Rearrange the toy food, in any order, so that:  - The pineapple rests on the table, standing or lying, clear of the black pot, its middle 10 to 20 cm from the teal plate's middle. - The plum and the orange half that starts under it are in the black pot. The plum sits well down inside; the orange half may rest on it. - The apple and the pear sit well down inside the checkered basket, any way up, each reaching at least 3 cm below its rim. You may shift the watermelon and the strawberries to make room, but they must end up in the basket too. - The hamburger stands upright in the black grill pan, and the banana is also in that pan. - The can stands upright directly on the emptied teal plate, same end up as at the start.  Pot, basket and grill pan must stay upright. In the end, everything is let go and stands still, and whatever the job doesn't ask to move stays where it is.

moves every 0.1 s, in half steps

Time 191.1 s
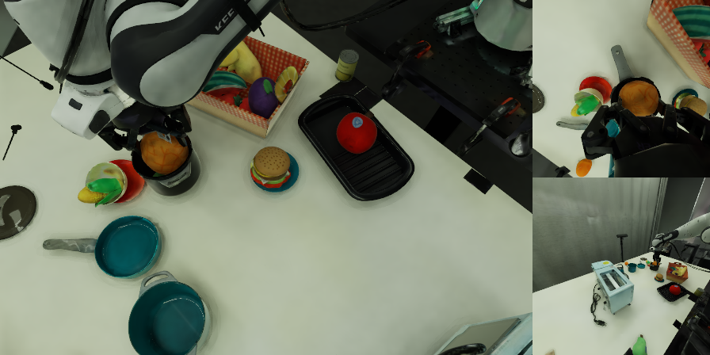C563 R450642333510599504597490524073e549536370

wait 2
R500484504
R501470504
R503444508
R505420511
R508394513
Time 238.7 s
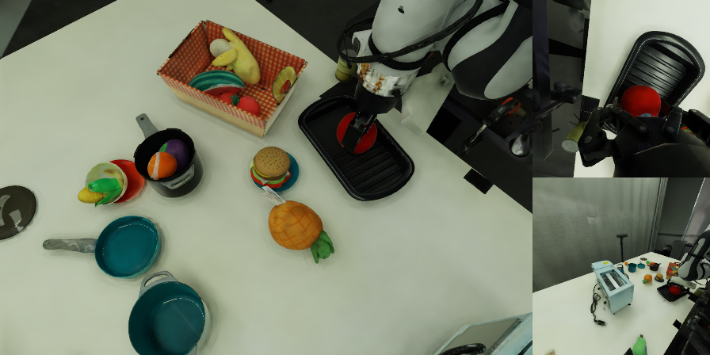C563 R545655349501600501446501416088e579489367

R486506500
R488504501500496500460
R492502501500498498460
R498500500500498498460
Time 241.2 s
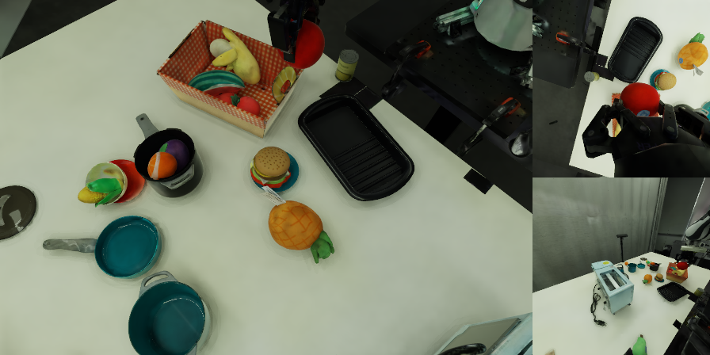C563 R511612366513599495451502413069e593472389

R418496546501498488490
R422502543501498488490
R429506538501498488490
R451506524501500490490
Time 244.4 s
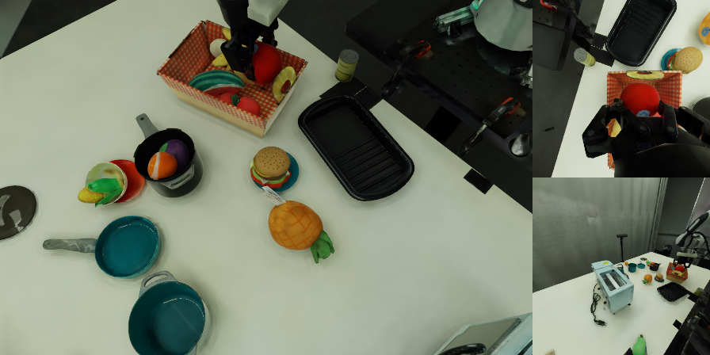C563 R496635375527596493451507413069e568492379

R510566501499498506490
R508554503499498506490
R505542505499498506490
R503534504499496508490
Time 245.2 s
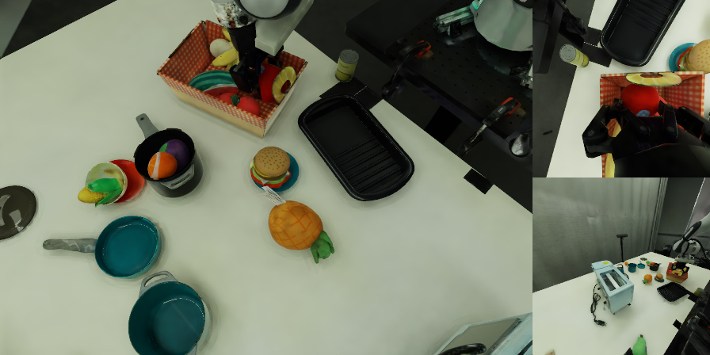C563 R499647374527596493450508414069e564497377

R501520506497496508490
R497516508499496508490
R497510508499494508490
R497506508499494508490
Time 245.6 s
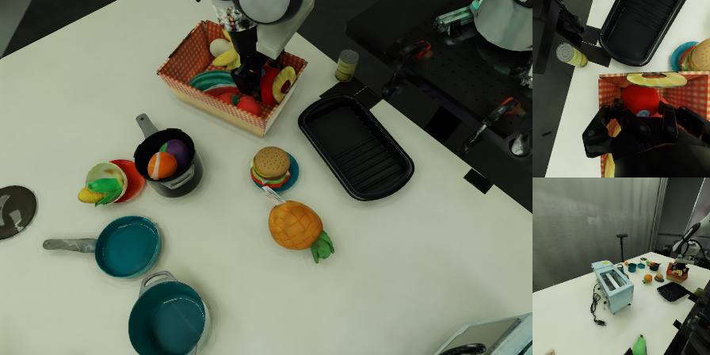C563 R499649374527596493450508414069e563498377

R497504506499494506490
R497502508499496506490
R497502508499496506490
R499502506499496506520
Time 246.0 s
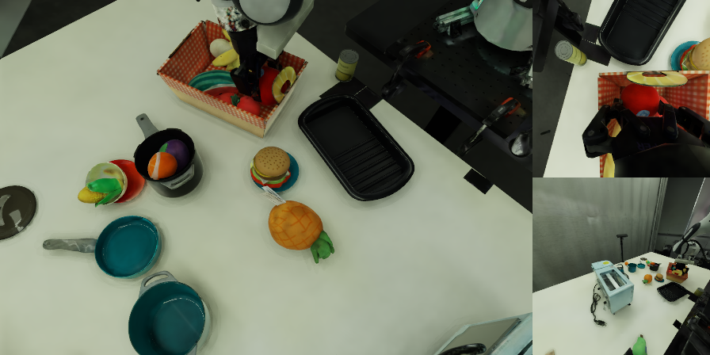C563 R498649374525597493451506413069e563498377

R501500506500498504520
R503498504500498502520
R502496500500500502512
R502494500
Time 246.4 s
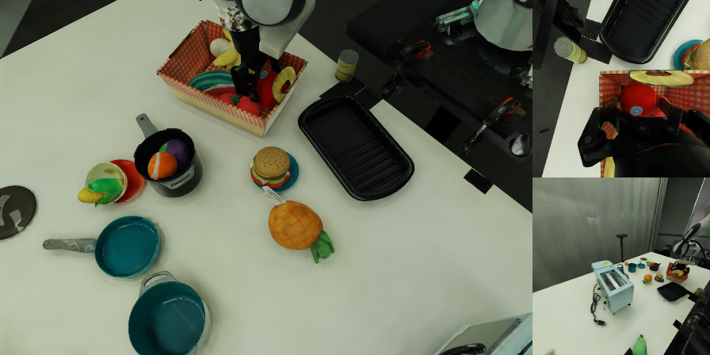C563 R498650375524597493452506413088e563498377

R502492498
R502492498
R502492498
R502494498
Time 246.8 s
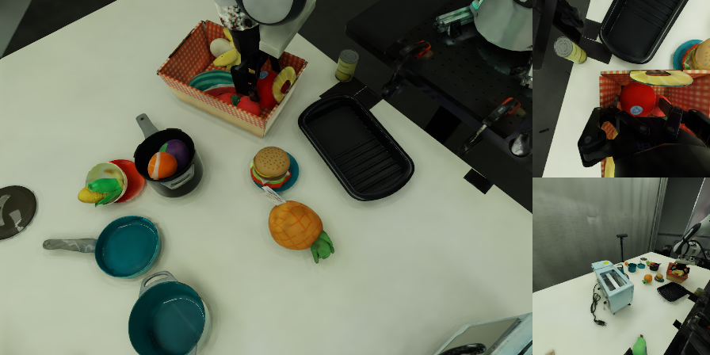C563 R498649375523597493452505413088e563498377

R502496498
hold
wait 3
R498494500
R496488500
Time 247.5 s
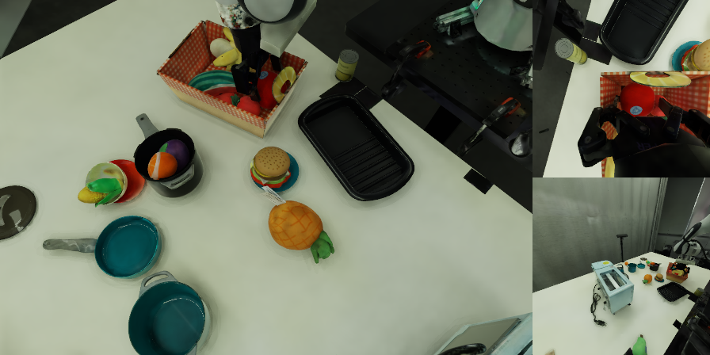C563 R499648375523597493452505413088e564497378

R488452503
R481416508
R476386511500496498500
R478370515500494496500
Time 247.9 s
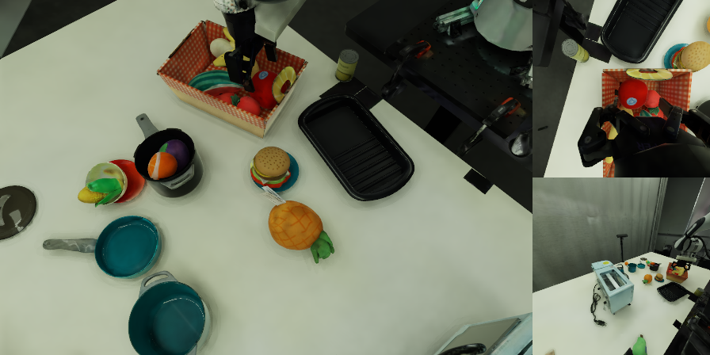C563 R495639375522597492453503412088e567493379

R484392516500480500460
R488424515500466504460
R492456515499454506460
R496476518499446508467
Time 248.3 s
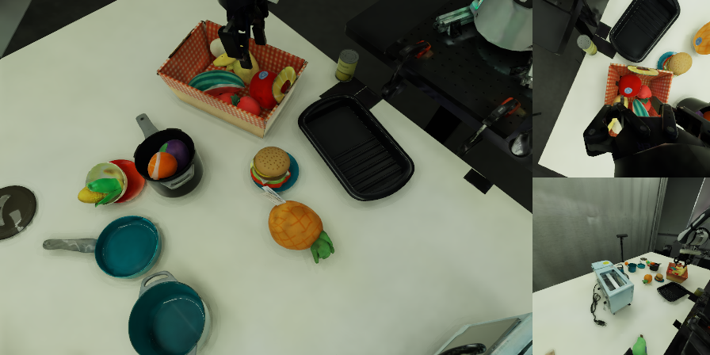C563 R492626376519598493467499405060e572487382

R491484521499444508478
R483484524499444510488
R475484525497442512500
R468484528497442512500
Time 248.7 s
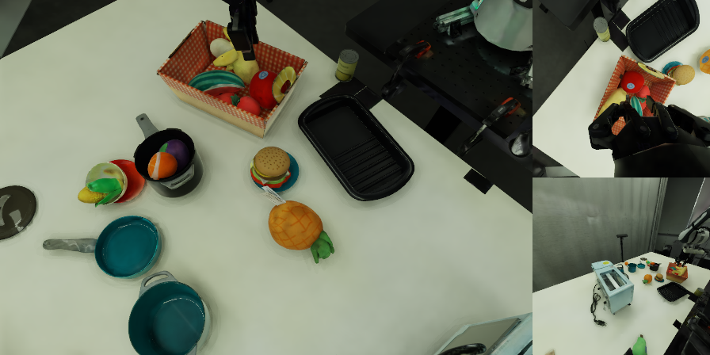C563 R490624378515599495495496400042e573485383

R462486534499442512500
R455486535499442512500
R451490534499444512500
R450492530501448512500
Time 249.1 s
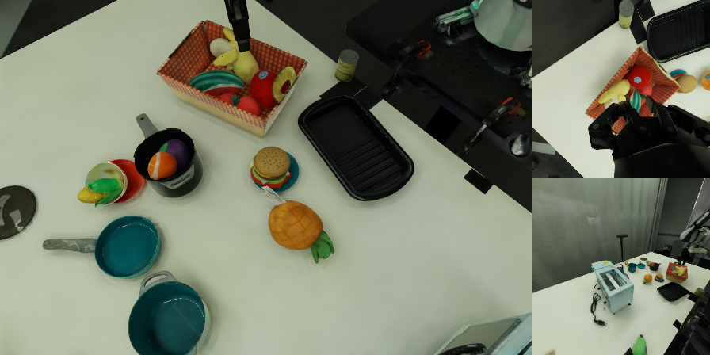C563 R486622382510599497523495403042e573485386

R457494525501462508500
R461498521501464508500
R461502519503464506500
R464504518503466506500
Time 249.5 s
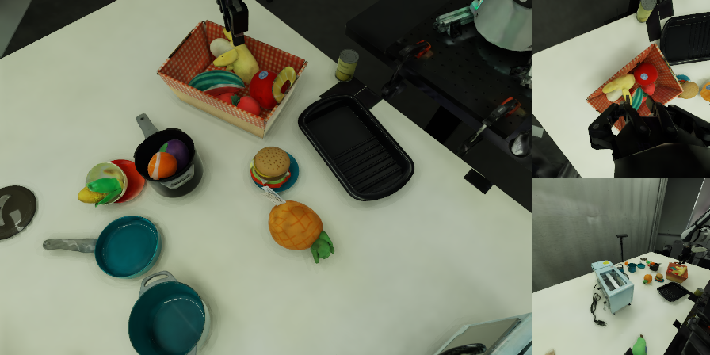C563 R482621384507600498541495409042e572485387

R466506518503464506500
R466510518503458508500
R468512518503464506500
R472516517505460509500
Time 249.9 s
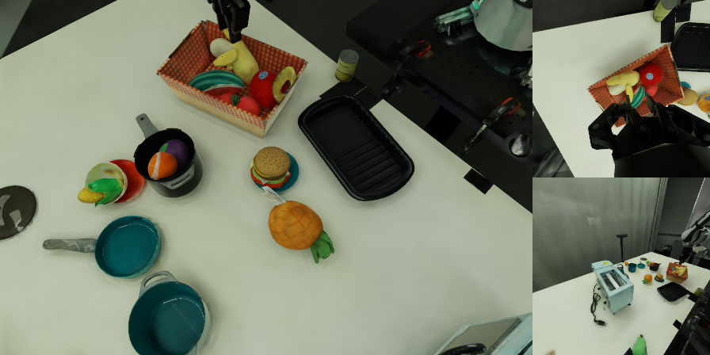C563 R480621385503600499556497417042e572485388

R474520517505454509500
R478520513505464507500
R484520512504476502500
R486516512504488502500
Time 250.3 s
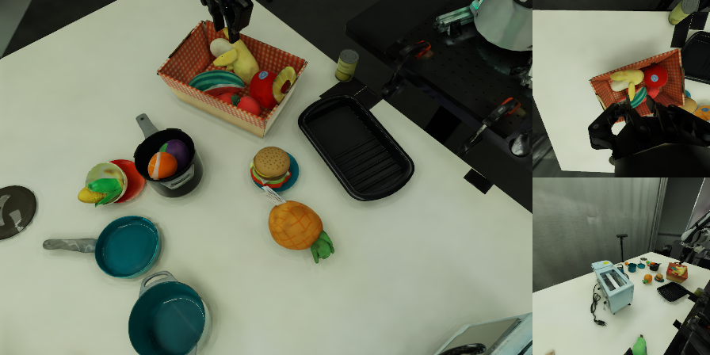C563 R478622385501600500569499427042e572485389

R486514512504492500500
R486514512
R486514512
R487512510
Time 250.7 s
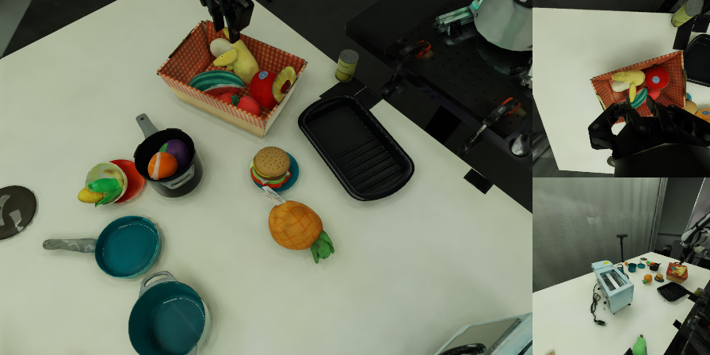C563 R478623386500600501570500429042e571486389

R487510506
R488504503
R490502499
R494498497
